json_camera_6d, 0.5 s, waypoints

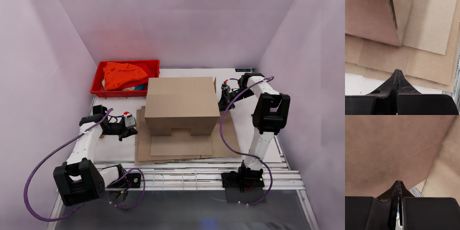R 241 -30 855, -82 35 45, 57 43 70, 0. L -189 89 806, 80 7 59, 27 85 -46, 0. Camera 855, -2 -51 -86
{"right": {"position": [0.241, -0.030, 0.855], "rotation": [-0.056, -0.831, 0.553, 0.567, 0.429, 0.703], "gripper": 0.000}, "left": {"position": [-0.189, 0.089, 0.806], "rotation": [0.533, -0.525, -0.663, 0.268, 0.848, -0.457], "gripper": 0.000}}

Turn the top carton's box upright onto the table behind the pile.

{"right": {"position": [0.241, -0.032, 0.851], "rotation": [-0.055, -0.839, 0.541, 0.568, 0.419, 0.708], "gripper": 0.000}, "left": {"position": [-0.192, 0.047, 0.817], "rotation": [0.333, -0.923, -0.193, 0.438, 0.333, -0.835], "gripper": 0.000}}
